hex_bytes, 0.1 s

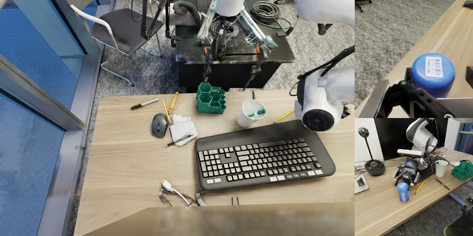R 639 568 372, 72 46 52, 58 0 -81, 76. Camera 651, 0 90 44, 100 -1 0

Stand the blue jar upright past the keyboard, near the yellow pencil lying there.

8108047E77B674F821241
